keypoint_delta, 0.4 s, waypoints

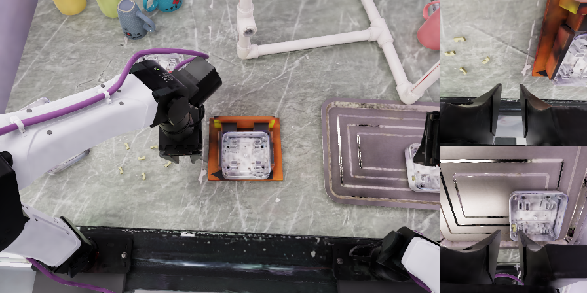R 407 625 198, 3 93 38, 100 -1 -7, 30. L -89 635 206, 1 100 9, 100 -1 1, 30. Camera 706, -2 94 34, 100 2 0

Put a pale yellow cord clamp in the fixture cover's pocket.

R500500500500500500500500500 L450513519493502505512501446
